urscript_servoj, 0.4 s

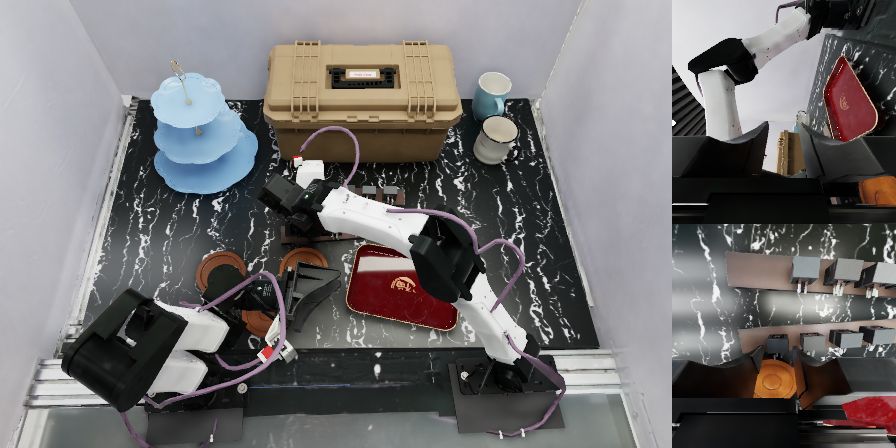R joints 57 133 112 -50 29 51, 337 80 53, 57 -4 -82, -2 -100 3, 47. L joints -33 78 5 81 66 82, 146 39 177, -16 -99 6, -2 -6 -100, 48. Camera -164 50 946, 49 -3 -87, -5 -100 0
servoj([0.9863, 2.3131, 1.9561, -0.8761, 0.5055, 0.8890]) # right
rq_move(124) # right
servoj([-0.5726, 1.3621, 0.0840, 1.4086, 1.1495, 1.4352]) # left
rq_move(119) # left

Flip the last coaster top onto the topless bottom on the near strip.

servoj([0.9867, 2.2618, 2.0011, -0.9262, 0.5108, 0.8666]) # right
rq_move(117) # left
